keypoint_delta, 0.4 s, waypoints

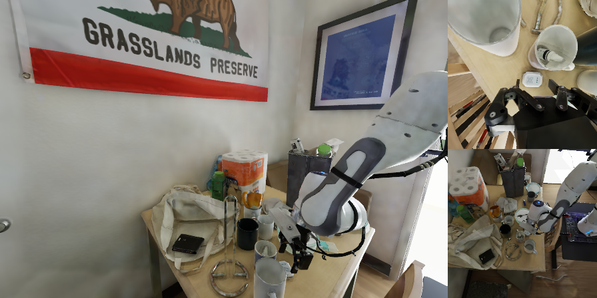R 236 513 502, -22 97 2, -19 -6 98, 76. Camera 563, 0 20 98, 100 -2 0

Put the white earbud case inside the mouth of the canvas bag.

R496537503495499505500499497
